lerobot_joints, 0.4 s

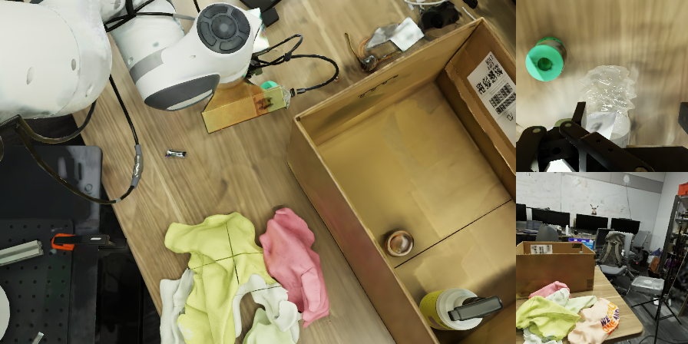R joints 40 32 2 -118 19 152 -85, 426 426 99, -8 18 -98, -94 -33 1, 84. Camera 494 0 1089, 0 25 -97, 100 -1 0
{"j1.pos": 40.4, "j2.pos": 32.0, "j3.pos": 2.2, "j4.pos": -118.4, "j5.pos": 19.1, "j6.pos": 152.4, "j7.pos": -84.8, "grip.pos": 99}

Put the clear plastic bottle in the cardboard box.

{"j1.pos": 40.3, "j2.pos": 33.3, "j3.pos": 2.4, "j4.pos": -116.5, "j5.pos": 19.1, "j6.pos": 152.3, "j7.pos": -84.8, "grip.pos": 100}
